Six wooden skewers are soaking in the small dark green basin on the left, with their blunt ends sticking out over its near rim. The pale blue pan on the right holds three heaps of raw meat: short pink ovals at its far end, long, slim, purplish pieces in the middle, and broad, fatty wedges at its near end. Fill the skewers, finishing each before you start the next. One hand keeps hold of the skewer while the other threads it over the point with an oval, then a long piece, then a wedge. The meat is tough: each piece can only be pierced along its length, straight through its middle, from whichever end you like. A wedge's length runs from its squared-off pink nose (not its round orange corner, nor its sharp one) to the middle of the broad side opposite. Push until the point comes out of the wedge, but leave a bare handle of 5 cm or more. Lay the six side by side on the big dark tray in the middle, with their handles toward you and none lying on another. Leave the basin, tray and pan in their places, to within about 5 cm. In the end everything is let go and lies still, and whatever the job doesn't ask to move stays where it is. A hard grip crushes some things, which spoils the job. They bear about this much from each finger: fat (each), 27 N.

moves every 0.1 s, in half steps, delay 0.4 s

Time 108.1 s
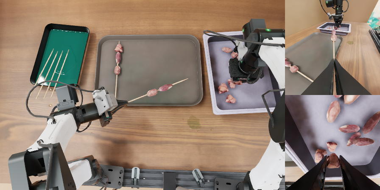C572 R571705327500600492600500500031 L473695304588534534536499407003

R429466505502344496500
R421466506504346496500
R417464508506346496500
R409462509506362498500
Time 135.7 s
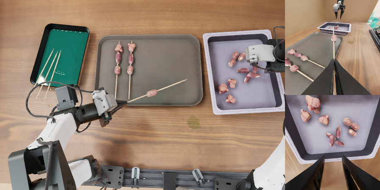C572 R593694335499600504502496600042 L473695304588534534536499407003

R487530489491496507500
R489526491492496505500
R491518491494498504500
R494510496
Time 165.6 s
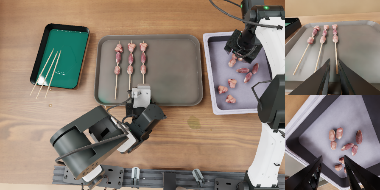C572 R571702349503600503582500442052 L485712319499548587600503500019

L379446535500526502500
L374468519496532506500
L373480502498534506500
L376482495502536504500
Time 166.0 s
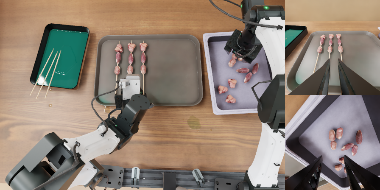C572 R571702349503600503582500442052 L475697324500548588600499500019

L379488481504536506500
L382488473507536509500
L380488463509534509500
L377488455511530511500
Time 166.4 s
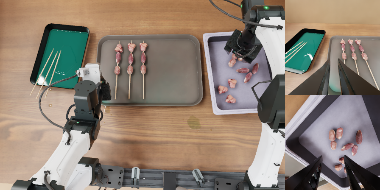C572 R571702349503600503582500442052 L445692328497551586600500504019

L397490456511526509500
L412492465511522509500
L445492488513520509500
L462496503513516509500
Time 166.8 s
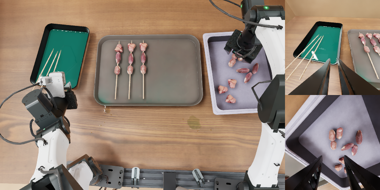C572 R571702349503600503582500442052 L417697320497557582600498505019

L481490511514514507500
L485482511512510507500
L489474511512508507500
L489472511512506507500
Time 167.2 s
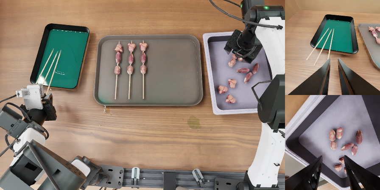C572 R571702349503600503582500442052 L403702313501558581600496502019

L491474509512506507500
L489474509512506507500
L493478508510504505500
L496486506506504502500
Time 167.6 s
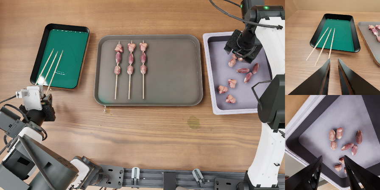C572 R571702349503600503582500442052 L402703313502558582600497499019

L500494502
hold
hold
hold
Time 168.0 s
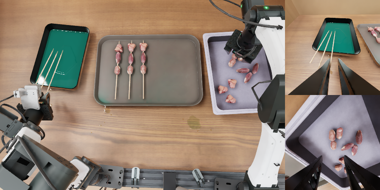C572 R571702349503600503582500442052 L401701314503554584600499498019

hold
hold
R500500500500500500495
R500502500500500502495
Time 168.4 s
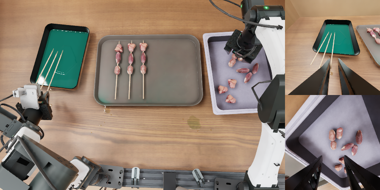C572 R571702349503600503582500442052 L400700315503553585600500496019

R502510500498498502493 L500504502500502500500
R504520500498498504493 L500504504
R506536500496498504494 L497506508500506502500
R510552501494498504500 L497506512500510502500
R508564503494498502500 L497508516502512502500
R506578500494498502500 L499510516502514500500
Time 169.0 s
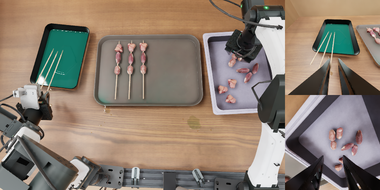C572 R571702349502600503582500442044 L401700314504554584600499496019

R502576496492498501500 L501514514500512500500
R502566494492498501500 L503516512500508500500
R502554498494498500500 L505520510
R504548498 L505520508
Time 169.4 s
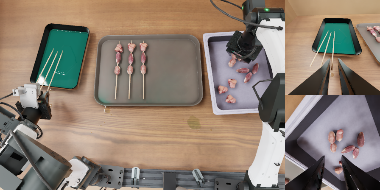C572 R572706349501600504581501442040 L399702316507554584600499493019

R504542498 L506520506
R502538496494498500500 L510518505
R502534498 L512516503
R502532498 L512512501500504498500
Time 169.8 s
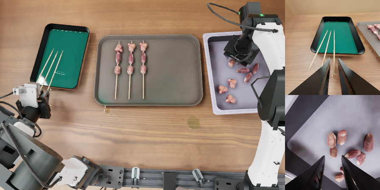C572 R572712349501600503582501442040 L398704317509554583600499490019

R502530498 L514512501
R502530498 L514510501
R502526496 L514508501
R502514498 L514506501
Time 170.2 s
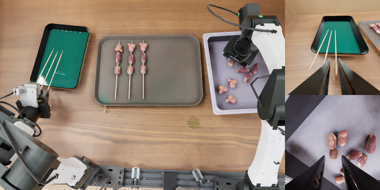C572 R572714349501600503582501442040 L397706318508554584600500490019

R502504500 L514508499
L512508499
L510508497
L506504498
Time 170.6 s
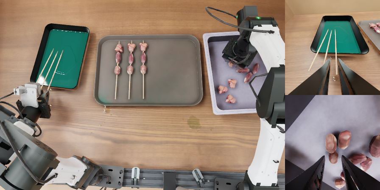C572 R572717349501600501582500443040 L397706318508554584599500490019

L504502498
hold
hold
hold
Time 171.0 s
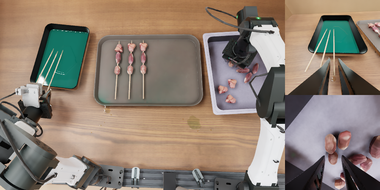C572 R572717349501600500582500443040 L399707318510554584599499489019

hold
R500498500500500500473 L500498500500500502481
R500498500500500500473 L500498500500500502481
R500498502500500500487 L498498500500500502494
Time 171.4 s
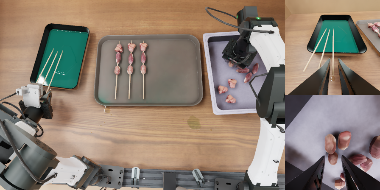C572 R572718349501600500582499443040 L399707318510554584599499489019

R502498500500500500491
R500498500500500500491
R502498500500500500491
R502494506502500500490 L498496502502498500498
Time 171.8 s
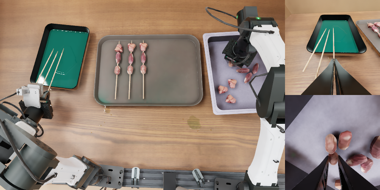C572 R572718349501600500582500443023 L399707318510554584599499488003

R501488512506500500490 L500494502
R501470514506496500490 L502476502506498496498
R501452516508492499490 L504458504512500495498
R499426516508462499490 L507424509522504496498
R495408512508432497490 L513404511530508496498
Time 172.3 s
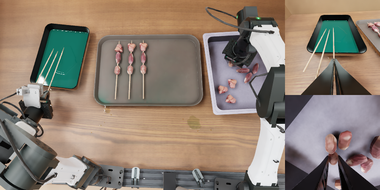C572 R572718349500600500582500443022 L399707318510554584599500488003

R487398507510394497490 L563414515528534496498
R482394501512366497490 L611434516524556498498
R469398490514350499490 L651460513518572499498
R457398487516344501490 L668464513520580506498
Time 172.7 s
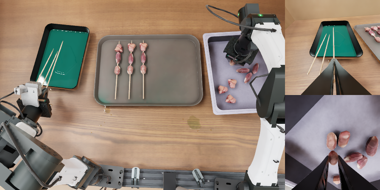C572 R572714349500600499587499451022 L400701319511548587599502487003

R438414473516340503490 L673470499520580506498
R421440456510338503490 L671472487522576506498
R412460445508338503490 L665478468522572504498
R410466447510338505490 L666490448516570499498
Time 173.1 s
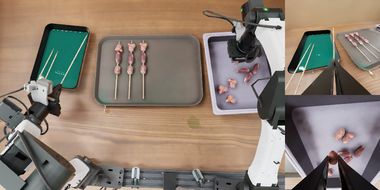C572 R572705346501600498600499508022 L419695320538541583592495461003

R408462445510340505490 L647506433508562497498
R408458445510342507490 L628510429506554494498
R402460448510356507490 L591508443506540494498
R400464448509370509490 L565506457504530494498
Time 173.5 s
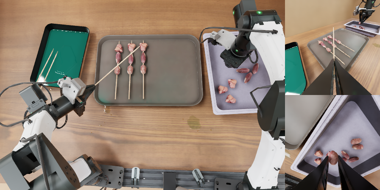C572 R562701338500600498558502581022 L453693315573537558563498422003

R403468461508410507490 L536498479504516496498
R410468473508446507490 L519496489502510496498
R427468484508474507490 L506494496
R438468493508488507490 L504494498
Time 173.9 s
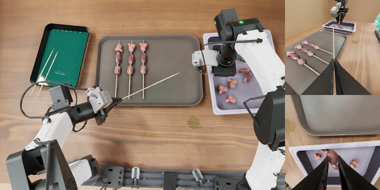C572 R549699330499600496489504599022 L470696305586535537540498408003

R456468499508494507490 L502494500
R466470501508496507490 L502494500
R474474498506498506490 L502494500
R478476498506500506490 L502496502
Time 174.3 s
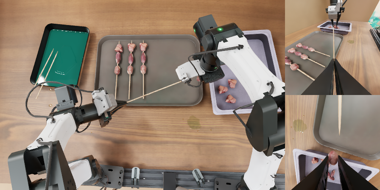C572 R539699327499600496467503594022 L472696304587535534537499407003

R478476498506500506490 L500496504
R478476498506500506490 L500498504
R478476498506500504490 L500498504
R482476499506500504490 L498496504
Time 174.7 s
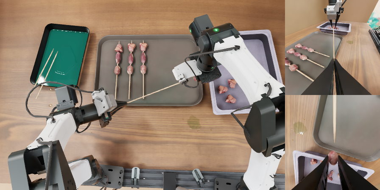C572 R536698327498600497465502594022 L473695303588534533536498407003

R488476503506500504490 L498498504
R496478504506500504490 L498498504
R498482502
R500490500
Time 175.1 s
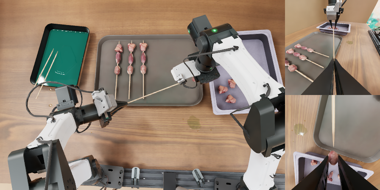C572 R535698326498600497465502594022 L473695303588533533536498407003

hold
R502504500
R502504500
R502504500
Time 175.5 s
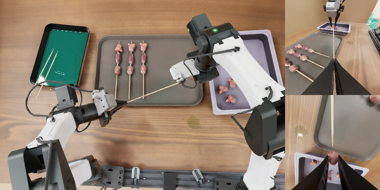C572 R533695327495600500465499594022 L473695304588533533536498407003

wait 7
R500502500
R500502498
R498502498
R494502496
R490502495
R486502493498502498490
R483502493
R477502490
R473504490498504500490
R455502483498508502490
R440498475498512502490
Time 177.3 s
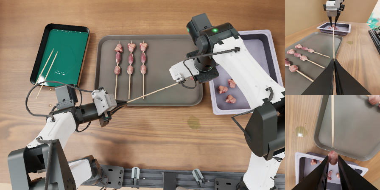C572 R533694326495600500465499594022 L473695304588533533536498407003

R418500468498510502490
R405502463498510502490
R389504457496506506490
R373508450493504508490
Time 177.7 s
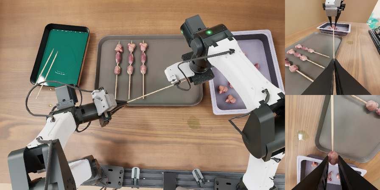C572 R528694325495600500466499594022 L473695304588533533536498407003

R366510446491500513490 L502504498
R364510442489498515490
R382508445489498517490
R397508450489496519490 L504498498
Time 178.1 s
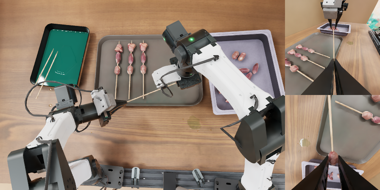C572 R519693322501600503469497595022 L473695304588533534536498407003

R417508456487496519490 L504498496
R429508462487496517490 L504500496
R440510467487498515490 L504500498
R446510470489498513490
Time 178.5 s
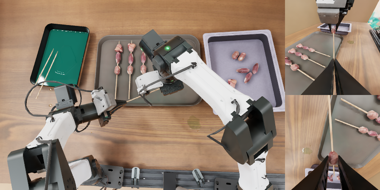C572 R507693318503600504469497595022 L472695304588534534537499407003

R452510472489498513490 L500500496
R454510472489496513490
R458510475489496511490
R458510477491496511490
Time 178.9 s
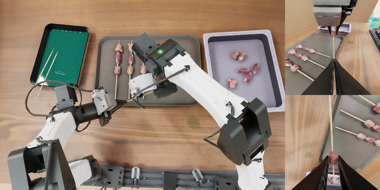C572 R503693316500600503468497595022 L473695304588534534536499407003

R460510477491496511490
R462510477491498511490
R463508479491498511490
R465506481493498512490
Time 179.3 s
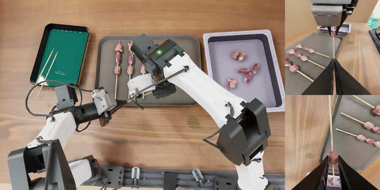C572 R502693315499600502468497595022 L473695304588533533536498407003

R469504482493498510490
R475502482493496510490
R479502484493496508490 L502496500
R483500487493498508490 L502496500
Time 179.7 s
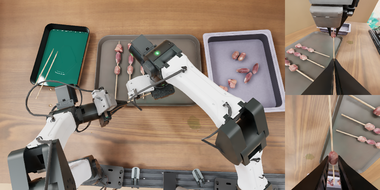C572 R500694315499600502469498595022 L473695304588534533536498407003

R485500487494498506490 L502496500
R489500489496498506490 L502496500
R491500491 L502496500
R495500492 L502496500
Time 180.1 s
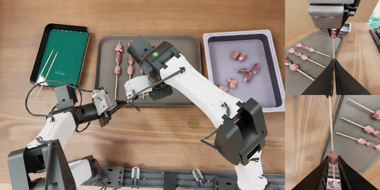C572 R499694314497600501469498595022 L472695304588535533536498407003

R496500494 L502498498
R498500494 L502498500
R498500496 L502498498
R500500496 L502498500
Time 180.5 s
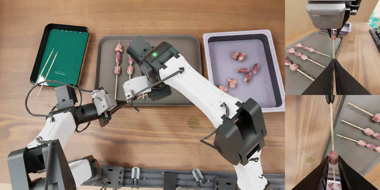C572 R497694313495600500468499595022 L472695304588535533536498407003

hold
hold
hold
hold
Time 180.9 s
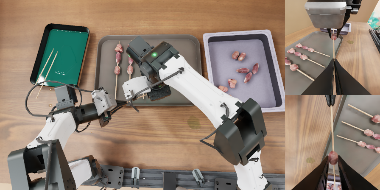C572 R497694313495600499468499595022 L472695304588535533536498407003

R504500498
R504500498
R504500498
R506500500
R506500500
R506500500
R506500500500500498522
R506500500500500498522
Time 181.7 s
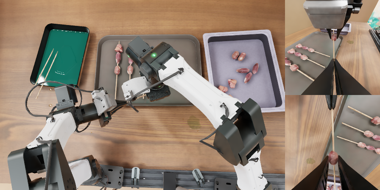C572 R496694312494600499468499595022 L472695304588534534536499407003

R510500505502500496514
R532502527509506489500 L496508502498496506498
R539502535511508487500 L494510502497496508498
R536500533511506487500 L494510502497496508498
R532500530511506489500 L494510500497496508498
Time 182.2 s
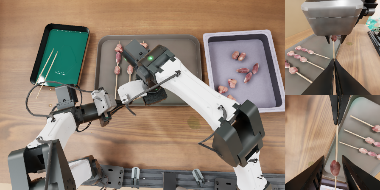C572 R492694308489599494465502594043 L473694304589531533535499406003

R524496522509502491500 L496508500500498506498
R523478516506500494500 L498506498
R525458514504498496500 L498504498
R562452527504502498500
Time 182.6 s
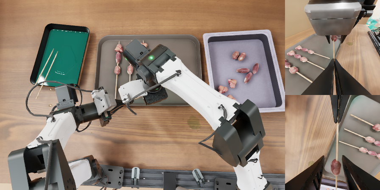C572 R494694310491599495466501594043 L473694304589532533535499406003

R591448545510506501500
R634466556510512499500
R662488554506514494500
R672508553505514492500
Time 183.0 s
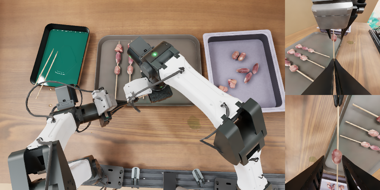C572 R499693311496600495467503594043 L473695304588534533536498407003

R670516555504512494500
R668514555504510494500
R666508555504510494500
R666508555504508494500
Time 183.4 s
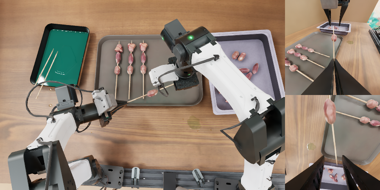C572 R522690320496600498478501597043 L473695304588534533536498407003

R664514557504508494500
R650524560504508494500
R636536558500508494500
R585552541498504496500
